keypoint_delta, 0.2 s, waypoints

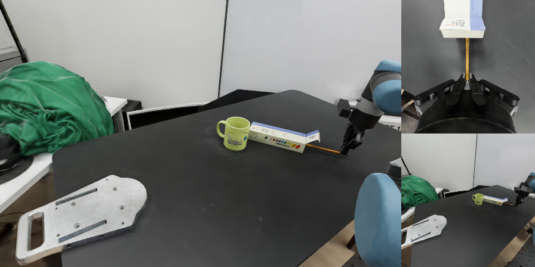R 523 439 613, -6 100 3, 41 0 91, 7. Camera 475, 2 54 84, 100 -4 0

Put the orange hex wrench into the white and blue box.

R485502508502500506496500492
